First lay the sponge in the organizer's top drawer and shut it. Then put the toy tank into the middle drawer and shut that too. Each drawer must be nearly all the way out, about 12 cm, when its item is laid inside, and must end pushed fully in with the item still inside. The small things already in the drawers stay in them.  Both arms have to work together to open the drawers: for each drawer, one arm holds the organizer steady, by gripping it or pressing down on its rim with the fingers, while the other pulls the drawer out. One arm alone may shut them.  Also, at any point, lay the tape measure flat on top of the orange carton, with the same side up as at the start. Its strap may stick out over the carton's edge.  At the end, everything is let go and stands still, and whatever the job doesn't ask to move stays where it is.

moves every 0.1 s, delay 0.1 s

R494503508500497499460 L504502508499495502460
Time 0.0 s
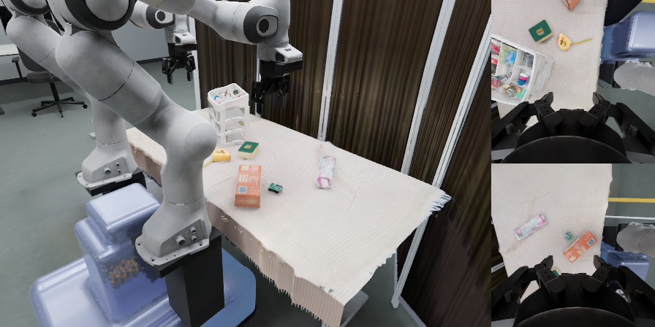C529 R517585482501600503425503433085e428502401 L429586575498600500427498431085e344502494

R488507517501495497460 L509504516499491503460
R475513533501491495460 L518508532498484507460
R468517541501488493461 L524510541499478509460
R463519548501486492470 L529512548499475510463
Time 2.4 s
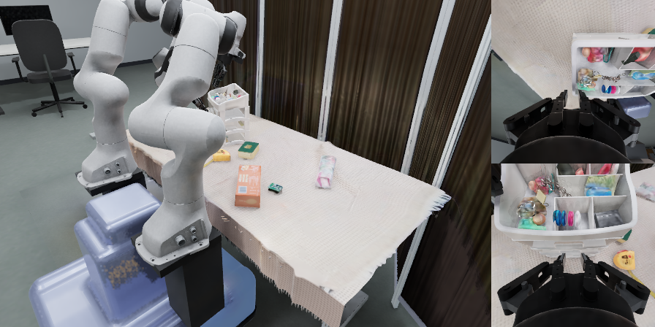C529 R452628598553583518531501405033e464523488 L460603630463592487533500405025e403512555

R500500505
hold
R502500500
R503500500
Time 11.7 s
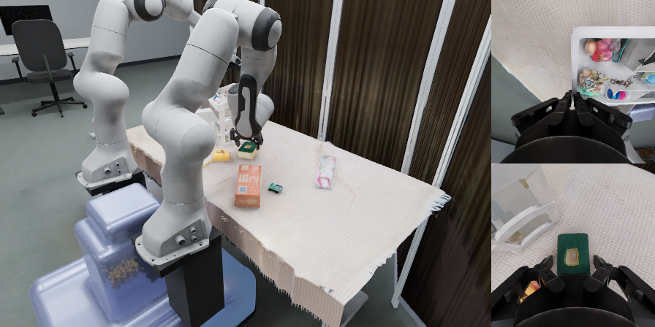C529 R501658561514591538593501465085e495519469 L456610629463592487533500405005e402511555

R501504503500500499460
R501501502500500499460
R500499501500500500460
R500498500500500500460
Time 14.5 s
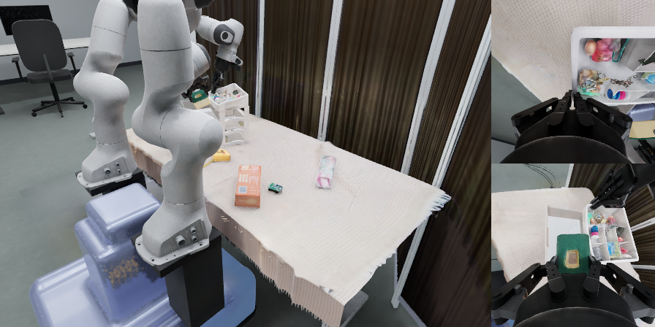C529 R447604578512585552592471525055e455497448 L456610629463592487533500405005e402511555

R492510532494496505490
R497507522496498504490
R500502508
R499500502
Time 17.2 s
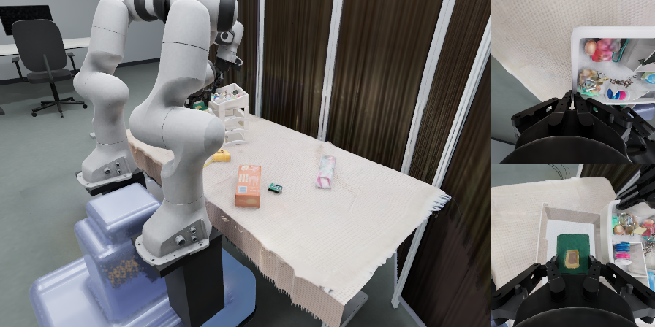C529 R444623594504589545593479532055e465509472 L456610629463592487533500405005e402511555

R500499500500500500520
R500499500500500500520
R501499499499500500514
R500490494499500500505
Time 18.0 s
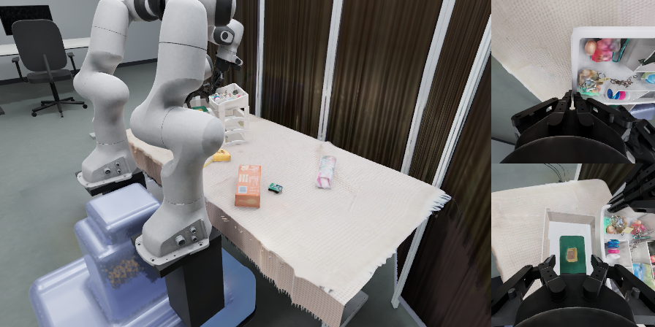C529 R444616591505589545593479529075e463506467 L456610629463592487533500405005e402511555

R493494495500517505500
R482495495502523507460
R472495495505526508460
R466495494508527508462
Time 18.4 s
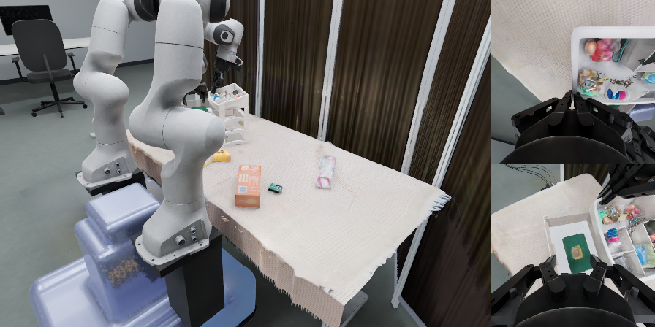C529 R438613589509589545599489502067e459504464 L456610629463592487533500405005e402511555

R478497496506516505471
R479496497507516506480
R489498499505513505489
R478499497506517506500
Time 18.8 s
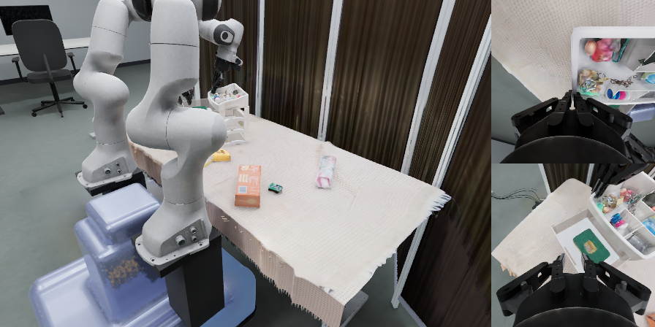C529 R427612587514585550596500473034e454503464 L456610629463592487533500405005e402511555

R474500496507525511500
R476505499505526511500
R480512500502524510500
R494521506496523509500
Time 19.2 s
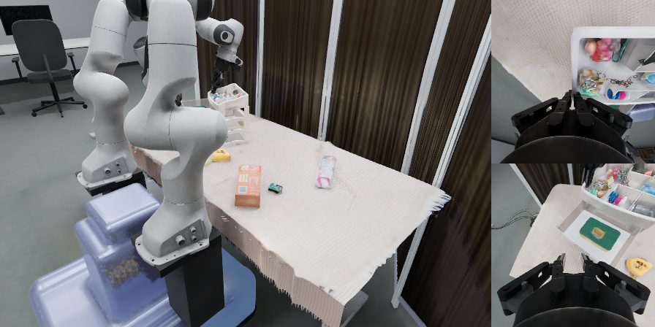C529 R417614586519585549579517441034e450505466 L456610629463592487533500405005e402511555

R500525508492521508500
R507530508487523506500
R509529510485524505500
R508522508485523503500
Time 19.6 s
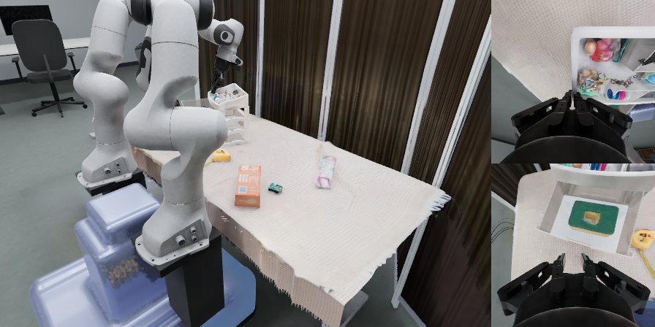C529 R420626588524593528552512416034e449512476 L456610629463592487533500405005e402511555

R504513506487521503500
R505503503491514500500
R505501503494508499500
R510501504498503499500
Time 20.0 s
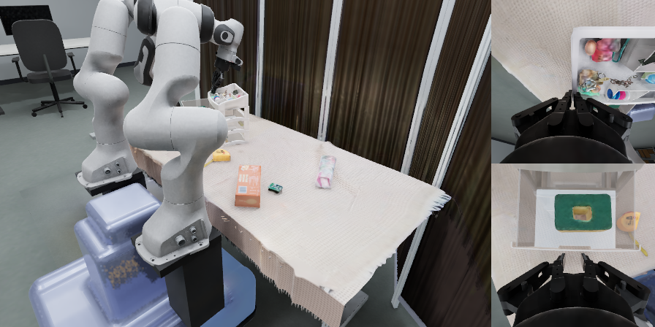C529 R422629590527596509533500406034e449519484 L456610629463592487533500405005e402511555

R513501504
R518499506502500497500
R522499507502500494500
R527499509503500491500
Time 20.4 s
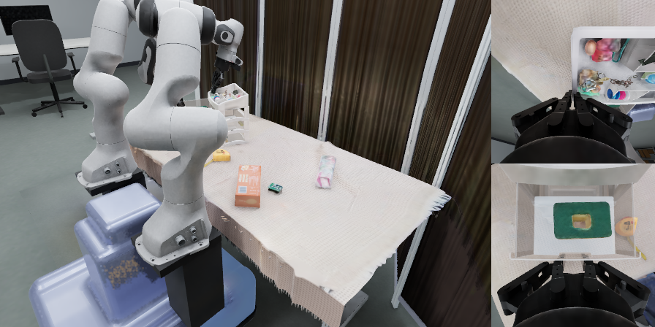C529 R430630593531595510532500405034e450520485 L456610629463592487533500405005e402511555

R530500510503500490500
R534500512504500489500
R534500512504500489500
R535500512504500489500
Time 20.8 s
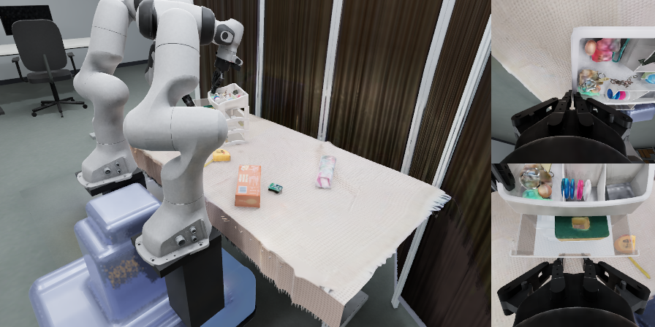C529 R441629596543589514532500405034e449521486 L456610629463592487533500405005e402511555

R535499513504500489500
R530499511503500493500
R522499509
R513499505
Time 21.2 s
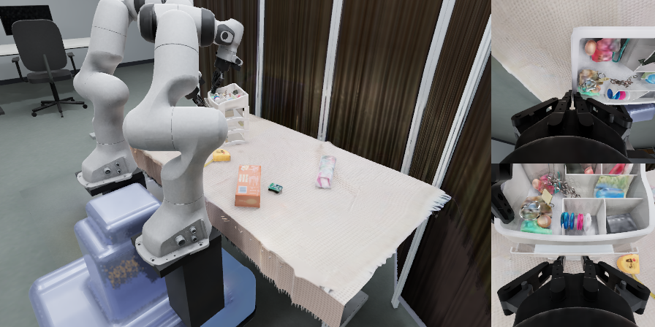C529 R454629601553583518532500405034e450522488 L456610629463592487533500405005e402511555

R510500504
R504501502
R501501501
R501501501
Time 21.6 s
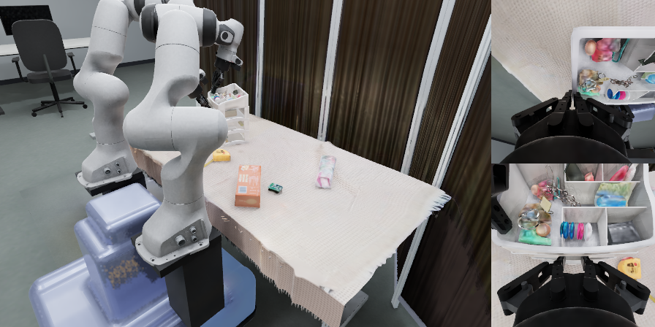C529 R457629602553583518532500405034e451523488 L457610629463592487533500405005e402511555

R501501501
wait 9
R494501498
R487502496
R481507494
R480510492
R487518493
R491523495
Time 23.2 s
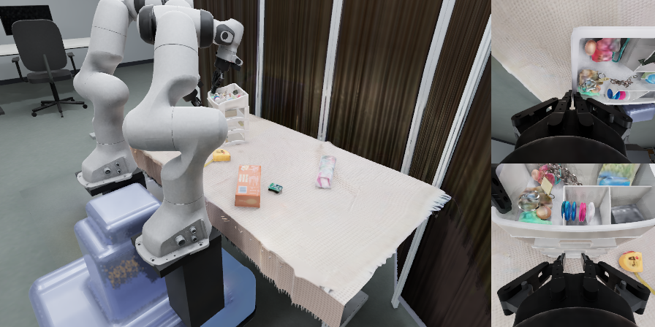C529 R451633600553583518533500405034e449524489 L457610629463592487533500405005e402511555

R499525499
R504523501
R509513504
R510507504
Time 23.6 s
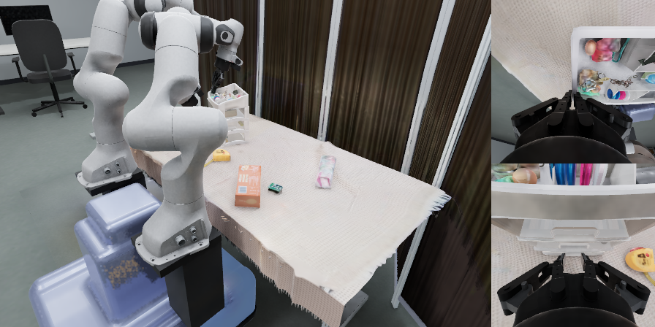C529 R453644600553583518533500405034e449528492 L457610629463592487533500405005e402511555

R508500503
R507499502
R505499502
R504499502
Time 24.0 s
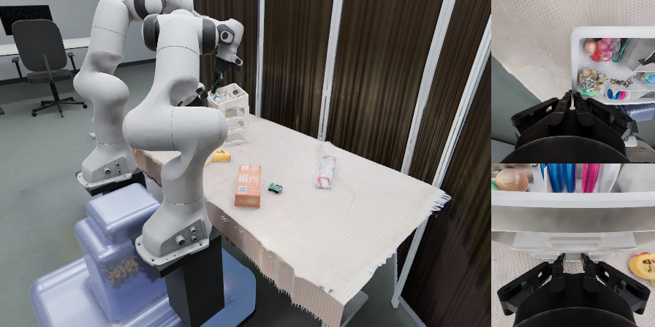C529 R457644602553583518532500405034e450529493 L457610629463592487533500405005e402511555

hold
R499499500
R499499500500500500527
R499499500500500500527
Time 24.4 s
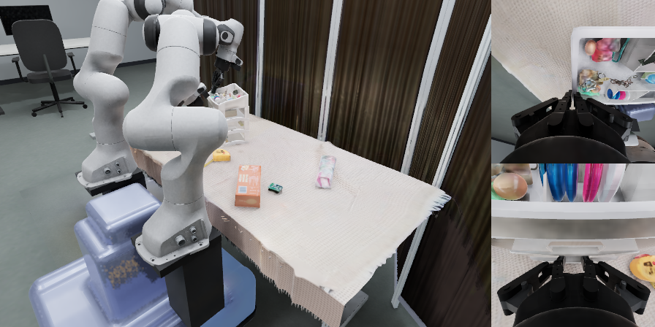C529 R457644602553583518532500405035e450529493 L457610629463592487533500405005e402511555

R499499500500500500524
R499498502500500501516
R499496502500500501507
R499496502500500500507
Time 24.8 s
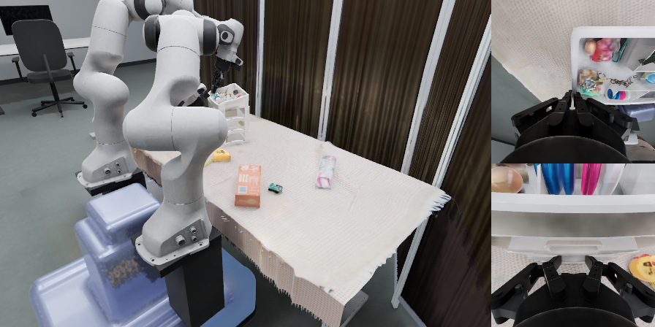C529 R458645601553583517532499405053e450530493 L457610629463592487533500405005e402511555

R492497499501500501507
R485497497500500502507
R470497492500500504507
R460497488499500505507
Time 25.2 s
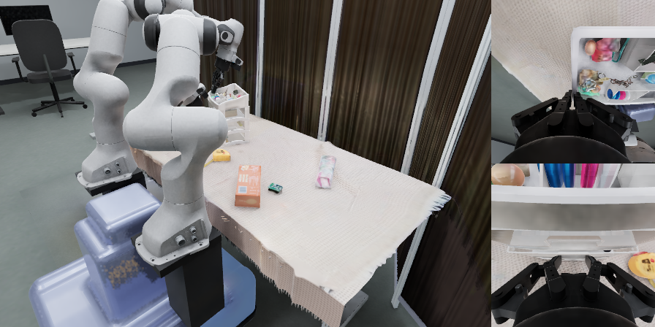C529 R454645600551584517532499405053e450529493 L457610629463592487533500405005e402511555

R455497487499500506507
R455497487498500506507
R458497488498500505507
R459497488499500505507
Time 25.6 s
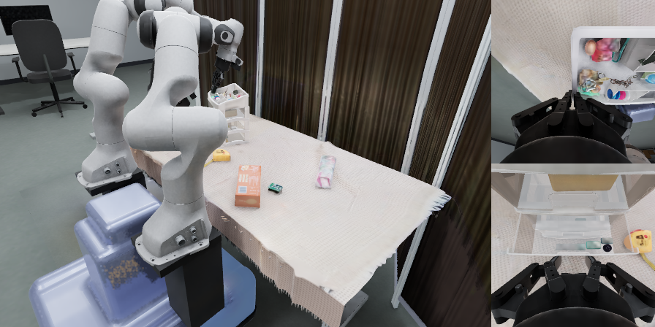C529 R436645594544589514532499405053e446527491 L457610629463592487532500405005e402511555

R468497491500500504507
R478497494500500503507
R492497498500500502508
R496497499500500501508
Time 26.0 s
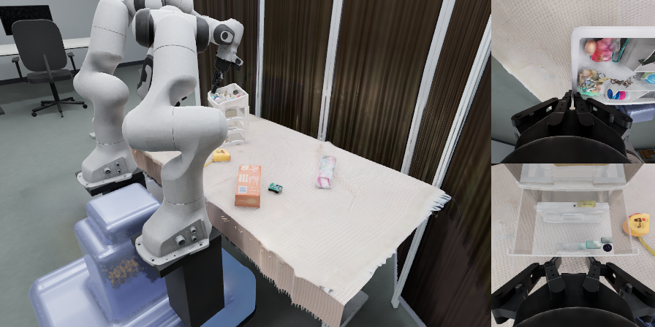C529 R427645591540591513532500405053e444527490 L457610629464592487532500405005e402511555

R498497500500500500508
R498497500500500500508
R498497500500500500508
R498497500500500500508
R498497500500500500508
R499497500500500500508
R500497500500500500508
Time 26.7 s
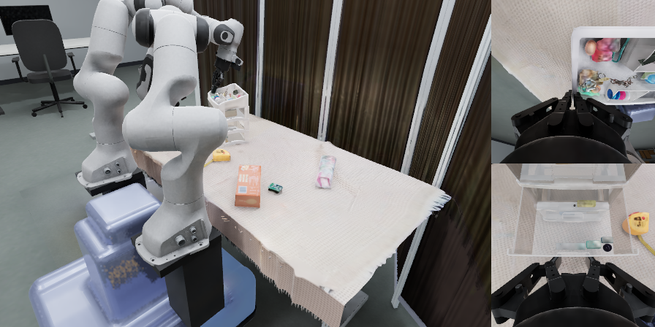C529 R426645591540591513532499405053e444526490 L457610629463592487532500405005e402511555

R500498501500500500508
R500499501500500500508
R500500501500500500508
R500500501500500500508
R500500501501500500496
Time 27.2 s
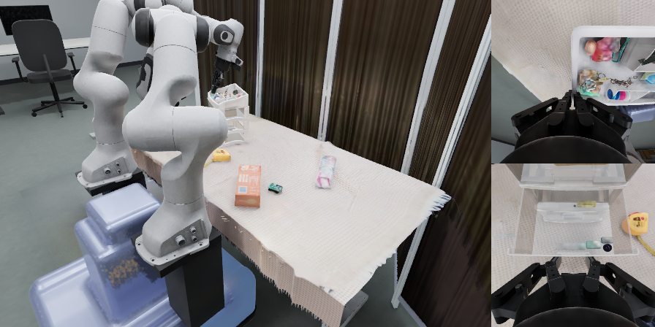C529 R426644591540591513532499405053e444526490 L457610629463592488532500405005e402511555

R500500500
R499500500
hold
R494503496
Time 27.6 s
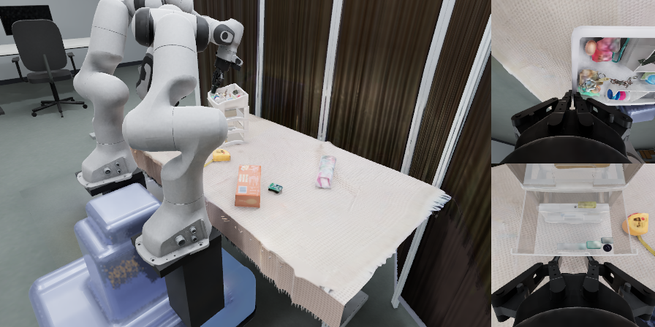C529 R426643592540591514532500405049e444526490 L457610629463592488532500405005e402511555

R488503494
R487503488500500503500
R490504482500500506500
R501506463499501507511
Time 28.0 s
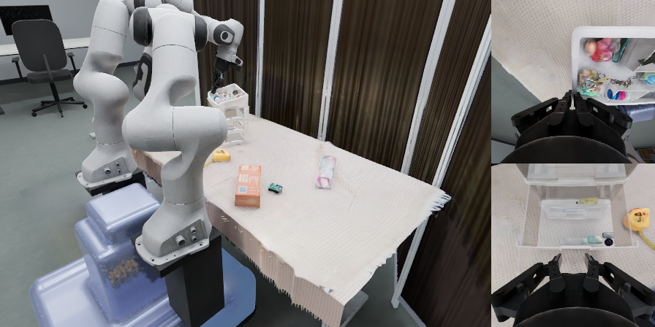C529 R421643590538591515532502405049e444524488 L457610628463592487532500405005e402511555

R506507449499501507511
R508506435499502506508
R511505431499503506500
R519505433499504506500
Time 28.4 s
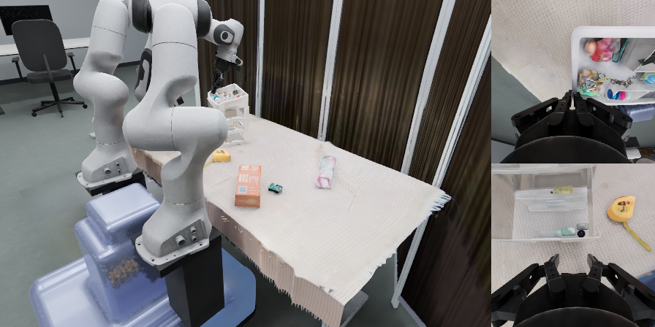C529 R424644568529595514530505405060e448512477 L457610628463592487532500405005e402511555

R524504437499505506500
R534503445499507506500
R539501449499509506500
R549501456499510506500
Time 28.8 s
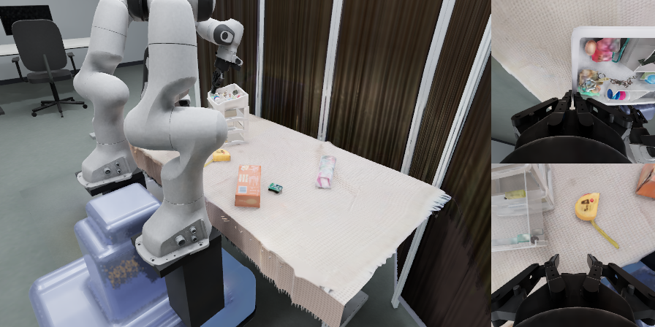C529 R436644546523597512520507402059e452503462 L457610628463592487532500405005e402511555

R553500458499510506500
R555500461499511506500
R554500460499511506500
R554500460499511506500
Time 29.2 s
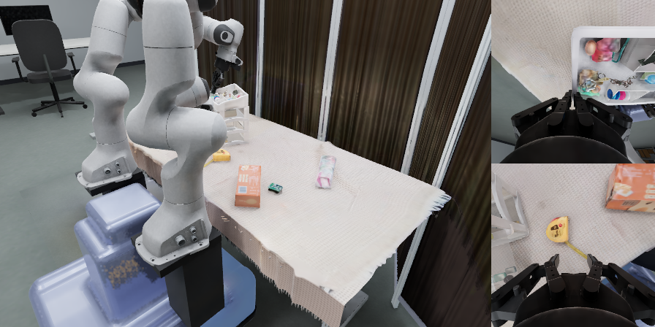C529 R456642534518598509505508400059e455498451 L457610628463592487532500405005e402511555

R553500460498511505500
R553500461498511505500
R552500462498511505500
R554501462498511506500
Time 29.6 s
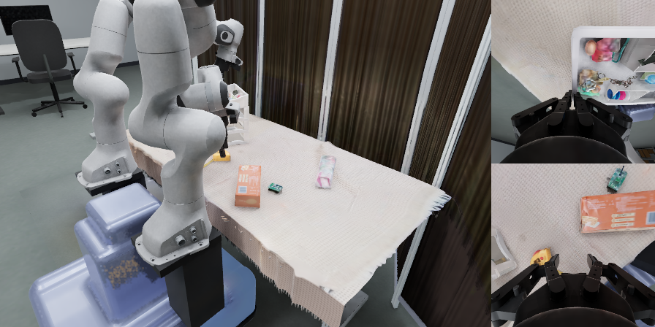C529 R482641518512599505486507401059e458495440 L457610628463592487532500405005e402511555

R554501461498511505500
R553502462498512505500
R552503462498512505500
R549507462498512505500
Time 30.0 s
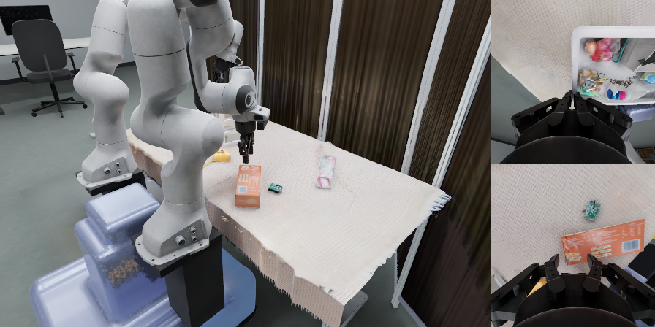C529 R506640503506600502469504405059e462495436 L457610628463592487532500405005e402511555

R548510463498513505500
R536518467498513504500
R528522471498512504500
R513523479499509502500
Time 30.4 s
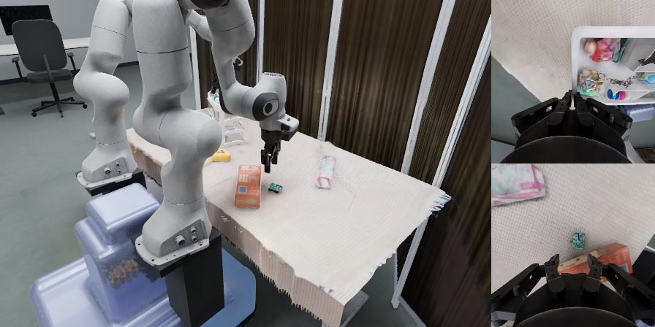C529 R522644492502600500454501411059e467496437 L457610628463592487532500405005e402511555

R506520484500507502500
R499512491500503501500
R497506495
R497502497
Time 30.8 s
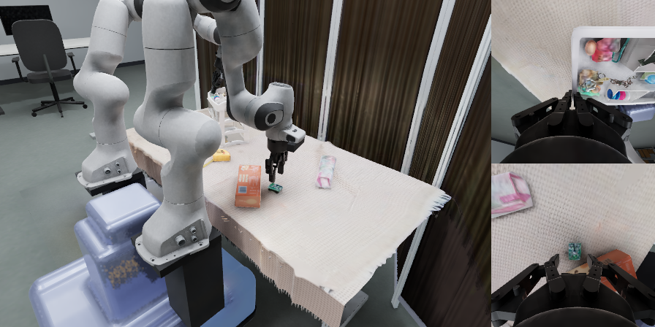C529 R526650487501600500447501415059e472498442 L457610628463592487532500405005e402511555

R496503496
R495503496
R497502497
hold
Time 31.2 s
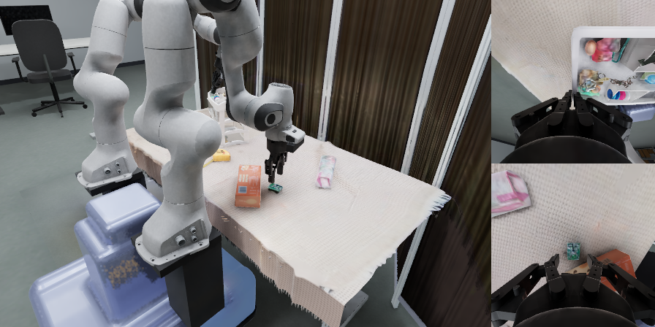C529 R525650487500600500447500415059e472498443 L457610628463592487532500405005e402511555

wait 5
R501509499500502500500
R501518498500503500500
R501526499
R501526501
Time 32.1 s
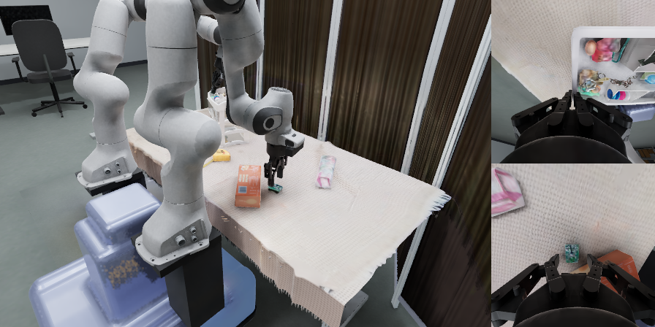C529 R525655486500600499445500417059e474499446 L457610628463592487532500405005e402511555

R501517502
R501511501
R501504501501500500460
R501501501500500500460
